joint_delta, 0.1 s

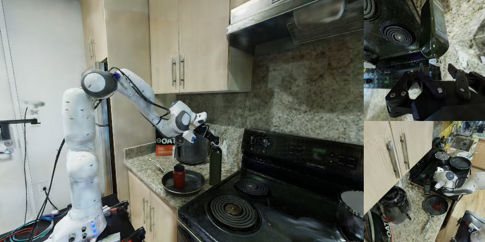R joints -2 1 -16 -129 -37 178 36, 661 -167 278, 69 -25 -68, 34 94 0, 66. Camera -36 -738 541, 61 78 -15, 79 -62 -1

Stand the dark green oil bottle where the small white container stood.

R500538493531484518525501
